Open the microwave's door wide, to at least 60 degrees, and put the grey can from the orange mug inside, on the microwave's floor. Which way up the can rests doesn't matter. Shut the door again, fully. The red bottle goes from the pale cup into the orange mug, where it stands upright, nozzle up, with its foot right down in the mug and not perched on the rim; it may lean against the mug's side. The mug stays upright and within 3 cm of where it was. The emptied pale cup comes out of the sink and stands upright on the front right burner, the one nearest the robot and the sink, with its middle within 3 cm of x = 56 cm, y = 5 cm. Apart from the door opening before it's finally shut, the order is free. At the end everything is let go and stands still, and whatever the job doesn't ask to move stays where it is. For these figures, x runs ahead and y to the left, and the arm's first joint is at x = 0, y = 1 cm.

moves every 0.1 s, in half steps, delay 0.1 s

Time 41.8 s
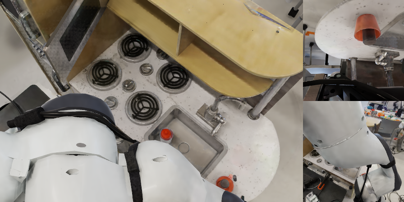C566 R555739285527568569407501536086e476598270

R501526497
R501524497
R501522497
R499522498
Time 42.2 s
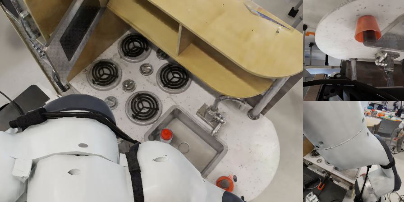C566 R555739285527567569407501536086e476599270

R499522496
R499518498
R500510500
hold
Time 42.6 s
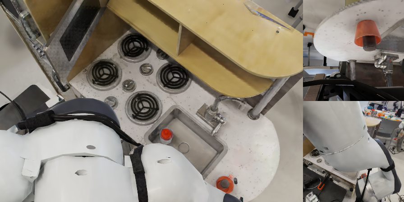C566 R555742284526567570406500534086e477602270

R501496502
R500492500
R498494501
R496494499
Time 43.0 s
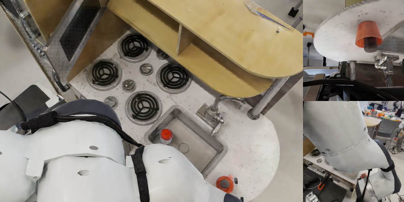C566 R555743284525567570406500534086e478603270

R496494501
R496494501
R496494501
R496494501
R496494501
R509504516500500500494
R520512531501500497494
R520512531501500497494
R522526535499500498493
R520540531500502500494
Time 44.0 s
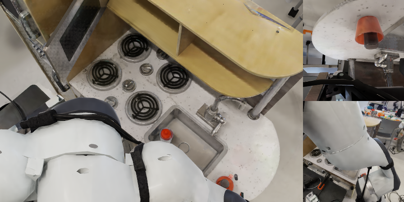C566 R556742287525566571406501533080e478603271

R521548525498502501494
R514554519496504501493
R512554513496504501493
R509550510496504501493
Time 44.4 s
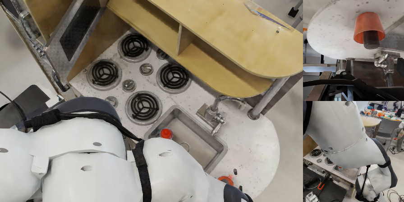C566 R557744291525565572405501532071e478605272

R509546510496504501500
R509544508494504502500e506538519
R509544508494504502500e505538522
R509544508494504502500
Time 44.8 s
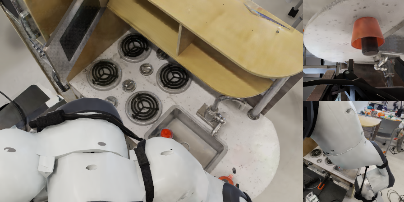C566 R556748293525565572406500533067e479607273

R509538503494502502500
R510532499
R513528496
R513526494
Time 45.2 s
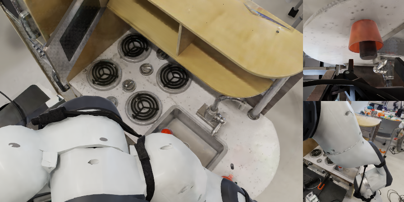C566 R556750294524566571405500533067e479609275

R511526496
R511526496
R510524497
R506518498
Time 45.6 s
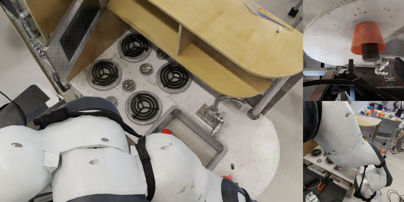C566 R557751294525566570406500533067e479611275

R504510499
hold
R502496499
R500494500
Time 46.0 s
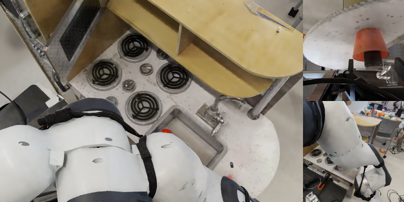C566 R558753294525567570406500534067e479613276

R498494501
R498496501
R498496501
R498496501
R498496501
R498496501
R498496501
R498496501500500500460
R498496501500500500460
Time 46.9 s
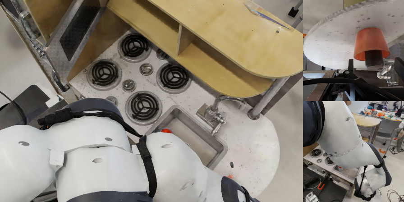C566 R558753294525567570406500534067e479613276

R498496501500500500460
R498496501500500500460
R496498499500500500462
R494498500500500500472
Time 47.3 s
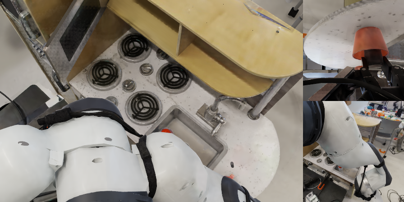C566 R558753294525567570406500534028e479612276

R494498500500500500472
R494498500500500500472
R494498500
R496498499
R496498501
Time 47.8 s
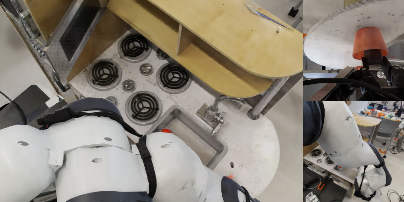C566 R558753294525567570406500534028e479612276

hold
R496482499
R493466498501500502490
R493442498
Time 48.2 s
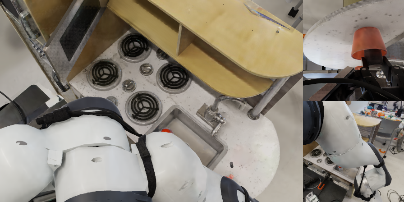C566 R557752294525567570406499534028e479611276

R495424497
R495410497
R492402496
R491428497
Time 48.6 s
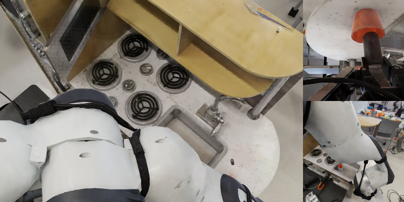C566 R558743294527566570407500536028e477604276

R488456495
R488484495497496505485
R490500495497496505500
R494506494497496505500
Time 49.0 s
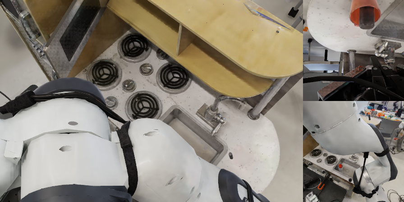C566 R557735294527566570407500536000e474597276

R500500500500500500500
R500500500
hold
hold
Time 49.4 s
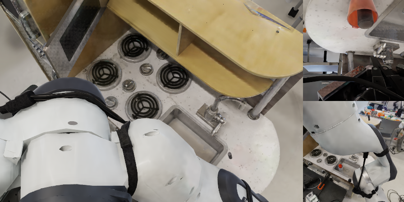C566 R556735294526566570407500536000e474597276

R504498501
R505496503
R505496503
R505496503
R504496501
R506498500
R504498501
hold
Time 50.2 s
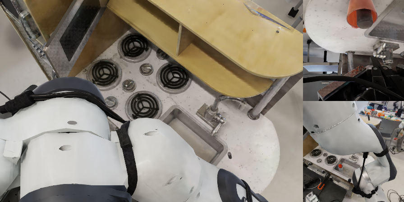C566 R556735294527566570407500536000e474596276

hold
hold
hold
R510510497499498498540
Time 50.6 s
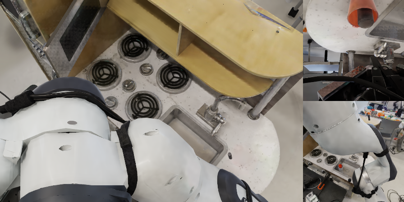C566 R556735294527566570407500536000e474596276

R518518496499496496540
R520530491499496498540
R522544489499496498540
R519560486500496500540
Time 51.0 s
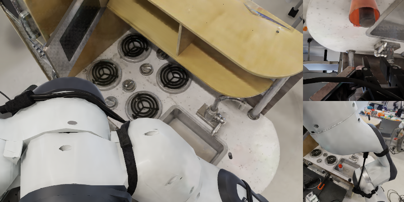C566 R557735294527566570406501535030e474597276

R516572484500496500531
R515576489500496500518
R515574495502496499506
R515560500
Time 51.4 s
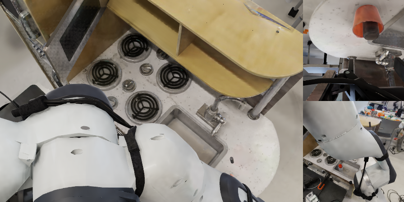C566 R557741292527567569406502534067e476601276

R511552501
R508546499504498501500
R506540498e513546502
R504538499505500503500e512544505
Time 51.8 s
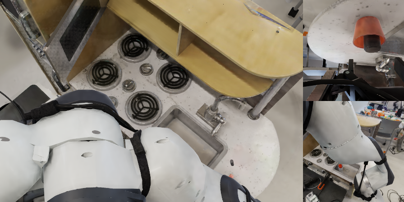C566 R557747292526568569406502534067e478606276

R503538497
R501540497
R502540499
R503534501
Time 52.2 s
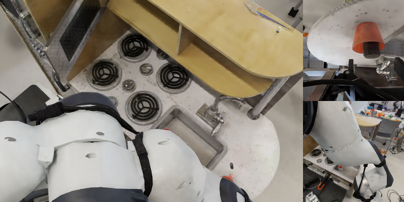C566 R556749291527567569406501535067e478608276

R504528501
R505524503
R507522502
R507522502
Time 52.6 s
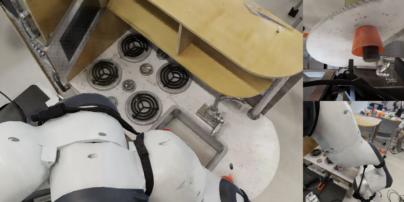C566 R556750291527567569406501535067e478609276

R504520501
R504518499
R502510499
hold
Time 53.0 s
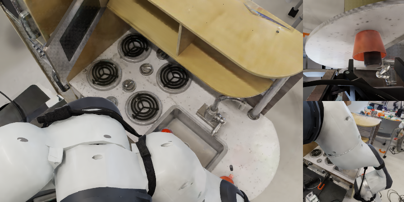C566 R557753291526567570406501534067e479612276

R500496500
R500492500
R500492500
R498492501
R498494501
R498494501
R498494501
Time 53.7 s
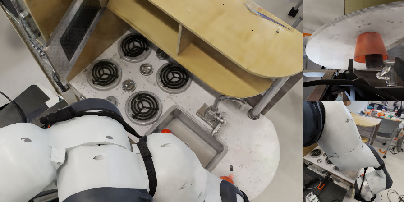C566 R557754291526567570406501534067e479613276

R498494501
R498494501
R498494501500500500460
R496494501500500500460
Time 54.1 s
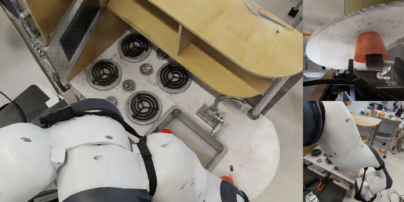C566 R557754291526567570406500534067e479613276

R496496501498500501460
R494498500499500503460
R493500498499500503462
R493502498499500503472
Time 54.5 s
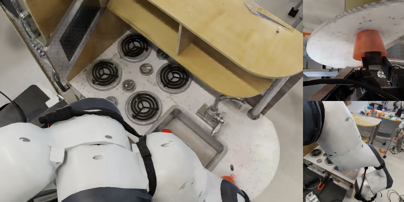C566 R558753292526566570406500534028e479613276

R493500498498500501472
R493502498498500501472
R496502499
hold
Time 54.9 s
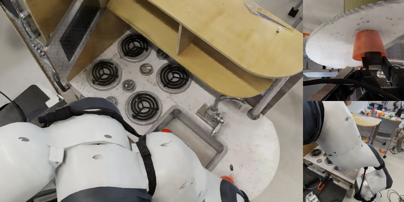C566 R557753292526566570406500534028e479613276

hold
hold
hold
hold
hold
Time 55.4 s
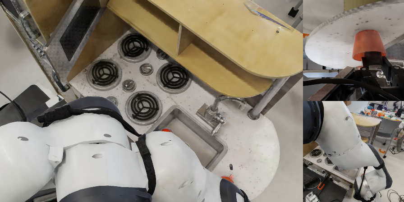C566 R557753292526567570406500534028e479612276

hold
R499492498
R497484497
R497484499
R497486499
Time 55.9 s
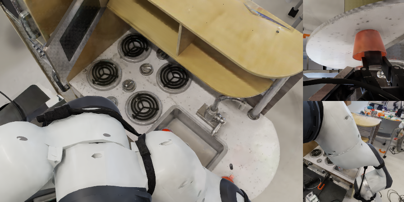C566 R557752291526567570406500535028e479612277

R496490501
R496494501
R496496501
hold
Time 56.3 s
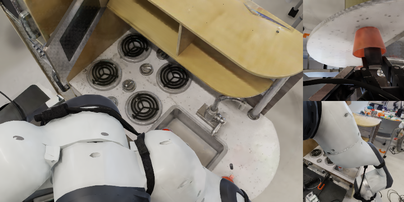C566 R557751291526567569406500535028e479611277

hold
hold
hold
hold
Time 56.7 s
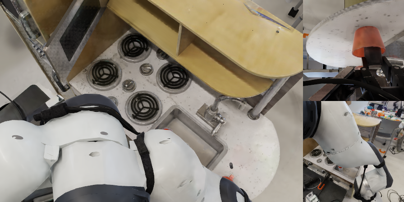C566 R557751291526567569406500535028e478610277

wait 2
R496486499
R493470498501500502490
R493448498
R496432501
R497418503
